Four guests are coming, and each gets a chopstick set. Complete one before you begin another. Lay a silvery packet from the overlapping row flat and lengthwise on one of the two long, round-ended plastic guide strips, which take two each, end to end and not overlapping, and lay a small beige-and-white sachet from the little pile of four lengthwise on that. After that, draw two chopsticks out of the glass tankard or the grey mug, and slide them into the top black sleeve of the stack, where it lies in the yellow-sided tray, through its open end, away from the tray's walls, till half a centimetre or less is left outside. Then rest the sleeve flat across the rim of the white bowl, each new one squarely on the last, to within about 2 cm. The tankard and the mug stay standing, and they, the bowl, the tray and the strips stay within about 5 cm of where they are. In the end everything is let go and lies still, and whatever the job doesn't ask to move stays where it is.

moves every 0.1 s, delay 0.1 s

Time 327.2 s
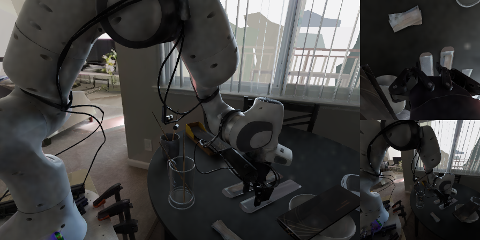C523 R560632386500600500474500597060e479490350

R489496478500530500500
R491497479500531499500
R491499480500531498500
R492500481500531498500
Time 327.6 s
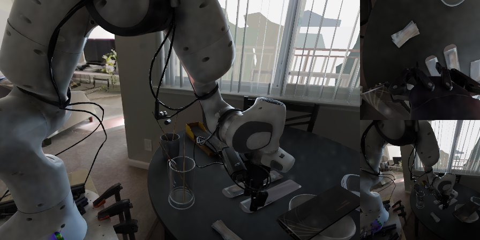C523 R557631379498600499503501600060e476487349

R492501482500530497500
R493501482500530497500
R493501482500530497500
R493501482500530498500
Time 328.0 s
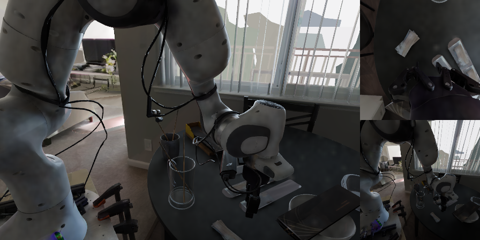C523 R554631373498600499531501595060e474485349

R492500482500530498500
R492500483500530497500
R492500483500531497500
R490500483500531497500
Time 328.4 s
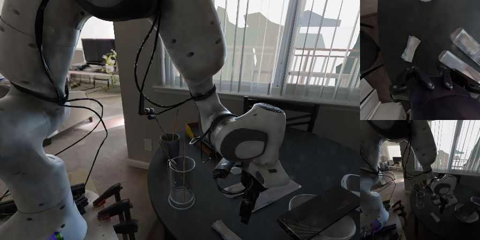C523 R551631367498600500557502582060e472483350

R481495482500523498500
R473492482500514498500
R469489483500508497500e475481503
R474489486500505497500e477483503
